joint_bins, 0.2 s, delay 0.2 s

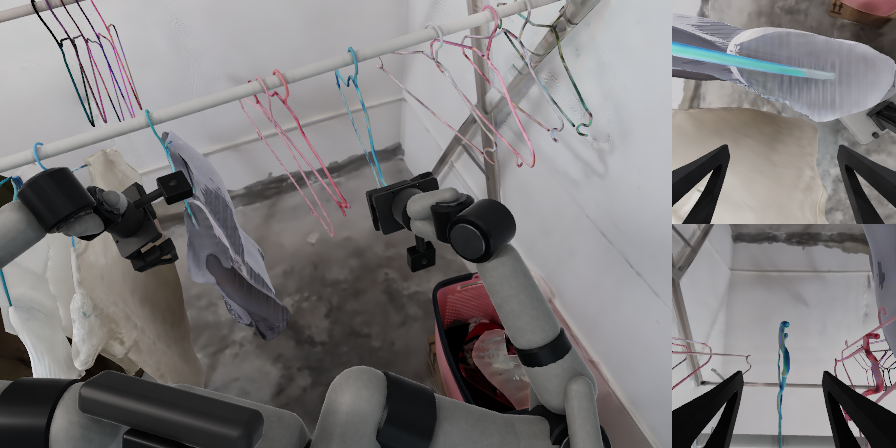R joints -27 58 15 -141 -66 -69 -31, 453 -113 1166, 70 47 -54, -56 83 0, 64. L joints -95 95 -54 -140 71 81 -31, 283 248 1165, 33 -1 -94, -65 -73 -22, 89. Camera -64 -236 1779, 56 25 -79, 28 -95 -11

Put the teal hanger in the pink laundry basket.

127 122 121 130 118 128 129 185 128 128 128 128 128 128 128 252
